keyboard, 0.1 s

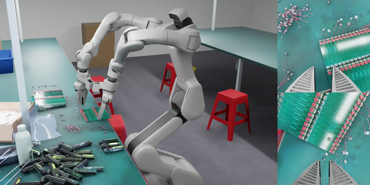R -385 791 1951, -13 99 11, -68 -1 -73, 19. L -240 795 1760, -33 94 -3, -8 0 100, 38. Base. Camera 830, 0 34 94, 100 0 0

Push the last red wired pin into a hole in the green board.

R> f4 w1
